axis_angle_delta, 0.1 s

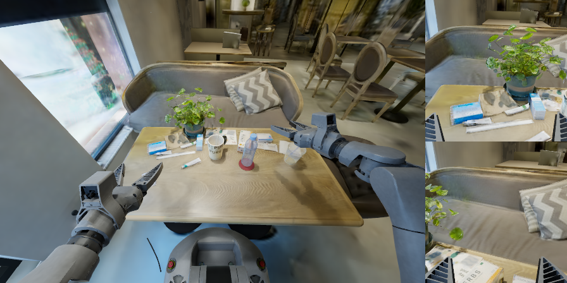R 573 -296 276, 89 29 -35, 31 -95 0, 90. L 352 261 277, 94 1 -33, 2 -100 1, 119. Base. Camera 58 23 685, 71 0 -70, -1 -100 0

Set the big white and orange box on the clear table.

right position: 0.0 0.0 0.0; gripper: 9.2
left position: 0.0 0.0 0.0; gripper: 11.9
base: 0.9 0.3 -0.5
